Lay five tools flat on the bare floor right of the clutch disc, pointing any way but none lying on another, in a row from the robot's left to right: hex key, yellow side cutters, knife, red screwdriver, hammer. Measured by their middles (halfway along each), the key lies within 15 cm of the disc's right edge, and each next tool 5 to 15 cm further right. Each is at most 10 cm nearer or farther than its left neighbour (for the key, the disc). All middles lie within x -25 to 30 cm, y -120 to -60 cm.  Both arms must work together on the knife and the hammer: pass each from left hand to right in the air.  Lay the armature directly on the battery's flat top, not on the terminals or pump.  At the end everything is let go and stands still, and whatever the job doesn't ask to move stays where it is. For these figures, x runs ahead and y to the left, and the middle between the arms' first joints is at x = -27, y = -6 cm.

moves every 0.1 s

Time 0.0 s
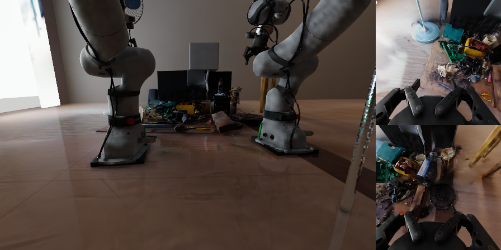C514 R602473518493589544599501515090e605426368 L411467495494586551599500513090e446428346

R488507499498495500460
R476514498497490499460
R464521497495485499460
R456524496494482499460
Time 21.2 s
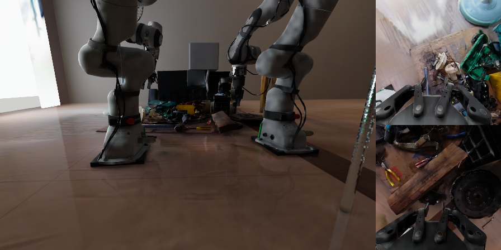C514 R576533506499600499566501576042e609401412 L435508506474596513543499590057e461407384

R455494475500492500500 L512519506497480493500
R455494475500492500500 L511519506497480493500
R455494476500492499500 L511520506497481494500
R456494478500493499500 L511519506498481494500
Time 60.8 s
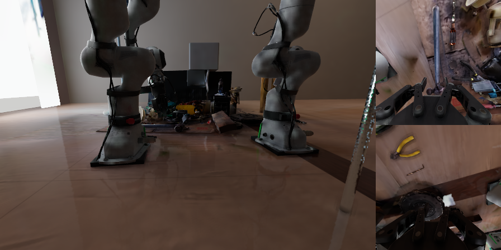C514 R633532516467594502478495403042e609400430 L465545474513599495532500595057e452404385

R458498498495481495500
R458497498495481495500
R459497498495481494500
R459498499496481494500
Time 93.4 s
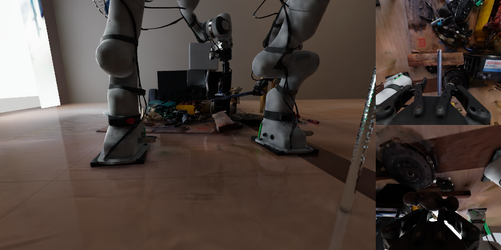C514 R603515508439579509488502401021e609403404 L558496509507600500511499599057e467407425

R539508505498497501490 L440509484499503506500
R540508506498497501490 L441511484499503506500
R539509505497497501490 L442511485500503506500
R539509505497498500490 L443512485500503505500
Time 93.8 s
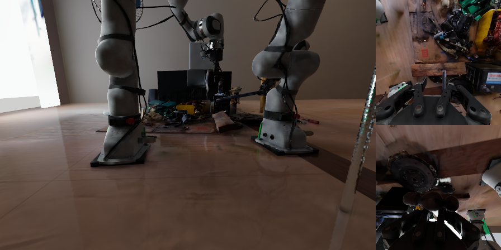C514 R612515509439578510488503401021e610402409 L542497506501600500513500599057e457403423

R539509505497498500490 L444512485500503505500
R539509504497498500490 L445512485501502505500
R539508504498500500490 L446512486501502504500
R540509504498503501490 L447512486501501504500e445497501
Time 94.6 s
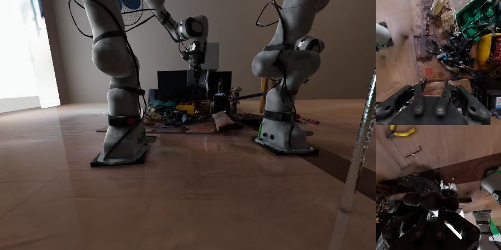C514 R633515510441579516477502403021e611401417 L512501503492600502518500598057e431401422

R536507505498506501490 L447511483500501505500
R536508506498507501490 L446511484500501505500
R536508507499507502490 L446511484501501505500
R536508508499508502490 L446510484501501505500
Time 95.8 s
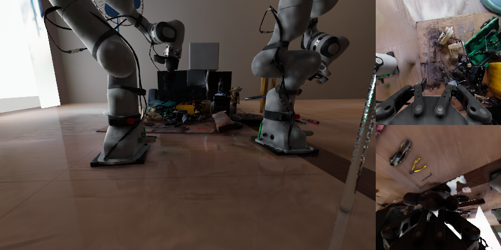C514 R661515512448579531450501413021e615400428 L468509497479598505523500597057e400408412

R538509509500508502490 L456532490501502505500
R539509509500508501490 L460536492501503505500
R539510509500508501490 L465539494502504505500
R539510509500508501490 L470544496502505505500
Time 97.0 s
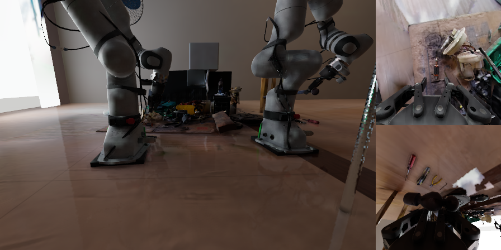C514 R691514515459578547426502433021e622404444 L445542497472595509528499596057e404406415

R557512509498514501490 L492521500501501506500
R558512509498514501490 L494513500501501506500
R558512509498514500490 L496509500501501505500
R557513509498514500490 L497507500501500504500
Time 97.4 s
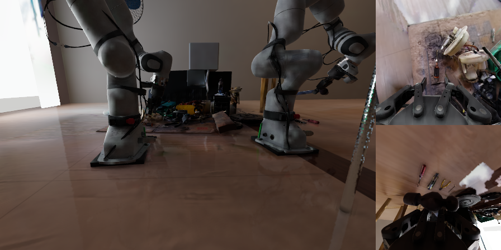C514 R706514516467578553417502445021e627407451 L444545497470595509528500596057e408405418

R557513510498514501490 L497507500501500504500
R557514510499514501490 L497507500501500504500
R558515510499513501490 L497506500501500503500
R558519510499513501490 L498504499e505499504
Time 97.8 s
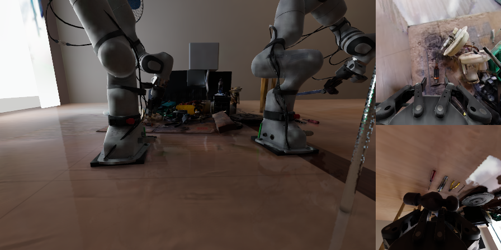C514 R721513517475578557409501458021e632411457 L444546497467594510528500596057e411404419

R557522510498513501490 L498502499
R555529510498514500490
R553535510498514500490
R550544510499514500490 L501498500
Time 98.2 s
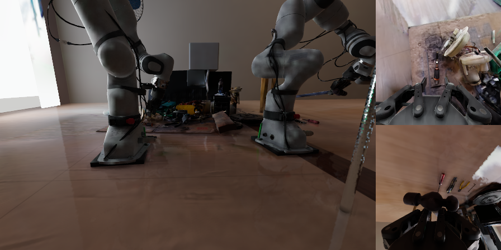C514 R734516519482578560404500471021e638416462 L443547497466593510528500596057e413404420

R547551509498514500490 L502498500
R540558507498514499490 L502498500
R535563505498514499490 L502498500
R526566504498510499490 L502498500
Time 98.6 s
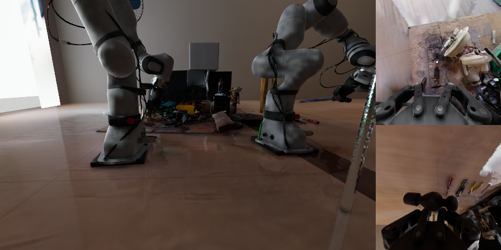C514 R743527520490578562401500484021e643422467 L443547497466593510528500596057e413404420

R520566503498507499490 L502498500
R516566501499503499490 L502498499
R514565500 L502498499
R513553499 L501499499
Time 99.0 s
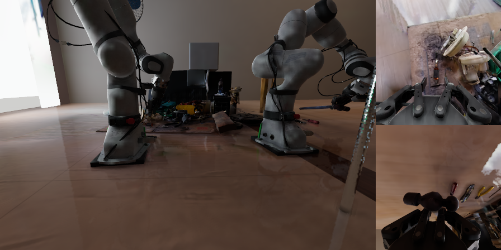C514 R744541521491578562401498488021e647429470 L444546497467594510528499596057e412404420

R513549498499500497490
R512545498499500497490 L499500498e494502501
R511543498499500496490 L498500498e494502501
R510540497499500497490 L499500497
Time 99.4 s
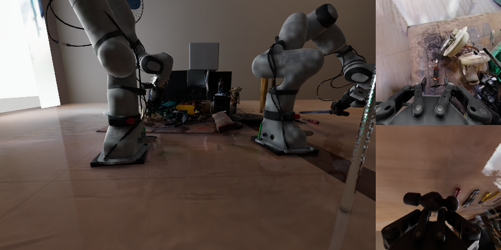C514 R745548522491578562401498488021e650433472 L443546497467594510528500596057e410405420

R510539496499500497490 L500500498
R509536496499500497490
R509535496499500497490
R509534496499500497490
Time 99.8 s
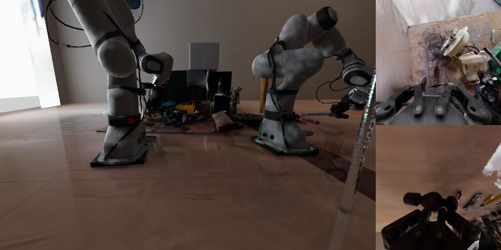C514 R745552522491578562401498488021e651435473 L444546497467594510528500596057e409405420

R508533496500500497490
R508533495500500497490
R508532494499500497490
R508531494499500497490
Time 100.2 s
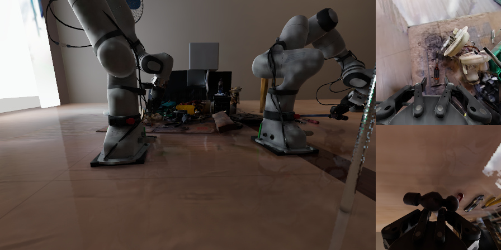C514 R745555522491578562401498488021e652436473 L444546497467594510529500596057e409405420

R508528495499500497490
R508527495499500497490
R507526494499500497490
R507526494499500497490
R507526494499500497490
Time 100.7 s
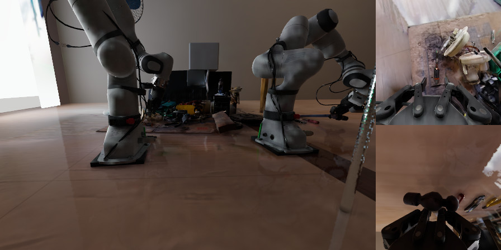C514 R746555522492578562401498488021e653437474 L444546497467594510528500596057e409405420

R507526494499500497490
R505525493
R504521493
R503515495
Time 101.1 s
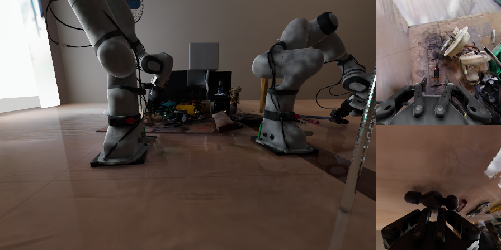C514 R747561521493578562401500488021e654440474 L444546497467594510528500596057e409405420

R501506498
hold
R498501498
R497501498
R497501498
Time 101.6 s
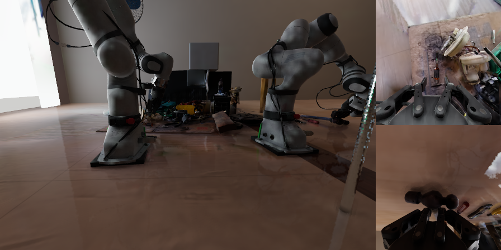C514 R748561521494578562401501488021e655441475 L444546497467594510528500596057e409405420

R497500498499500501530 L496513502500501500482
R497498498499500501530 L491526504500502500482
R499487489499500501530 L488534506500501500483
R499475480499500501521 L483538507
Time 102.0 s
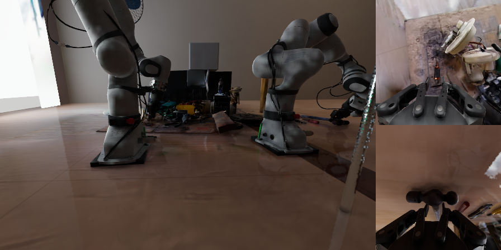C514 R749560520495578562401502489046e655440474 L444553496472596509528499596038e413404423

R498474479499500501509 L482528509501502505500
R493466476497499502500 L482519511501503508500
R487462475495498503500 L484511512502503508500
R485457474493498503500 L485509512502503507500
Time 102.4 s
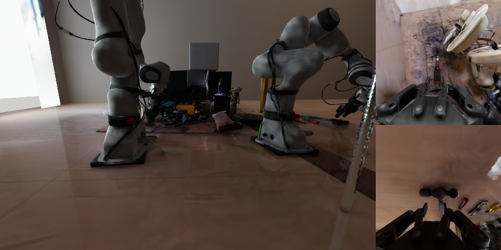C514 R753553515497580560401504490050e654437472 L442559496472596508528500596038e431402428

R483465479494499503500 L485507510502502506500e577504503
R481463483491499503500 L485507508501502505500
R479463485488498503500 L486506506501502504500
R479462487486498503500 L487506506501502503500
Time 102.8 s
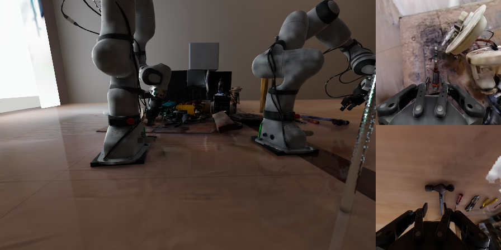C514 R754541510497584554401504490050e650430469 L441560498468594509529500596038e446402429

R480467489488499502500 L489505505
R481471491489499502500 L490504505
R482477491490499502500 L491503505
R483482491490499502500 L492502505
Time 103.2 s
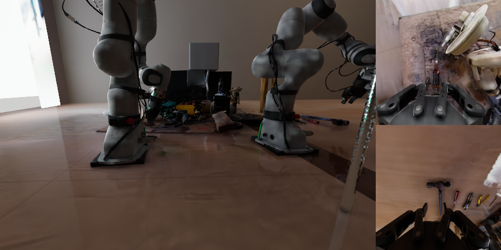C514 R753530509498589545401503489050e644425469 L440561498468594509529500596038e449403429

R484485492492499502500 L492502505
R485487493493499502500 L492502505
R486489493493499502500 L492502504
R487490493494499503500 L493501503
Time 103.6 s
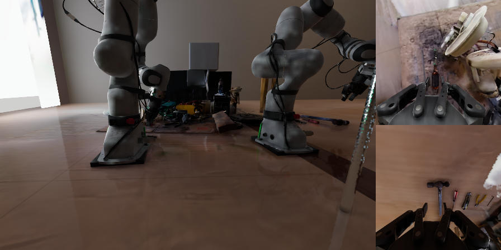C514 R752525508499592540401503489050e641423469 L439562498468594510530500595038e451403430

R488490494494499503500 L496501502
R488490494494499503500
R488490494494498502500 Le494499501
R488493495495498502500 Le491498501
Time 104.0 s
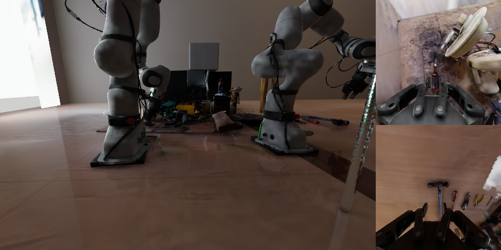C514 R752522508499593537401503489050e640422469 L438562498466593510531501595038e454404430

R488495496496498503500 L501498501
R488498495497499503500 L501497502
R488499495497499503500 L503497502
R488499494497499503500 L504497502
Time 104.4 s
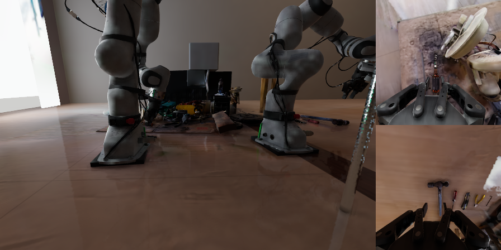C514 R752522508499593536401503489050e640422469 L437562499466593511531501595038e454404430

R488499495497499503500 L504498501
R490499496498499503500 L504498499
R492498498 L503499498
R495499498 L502499498
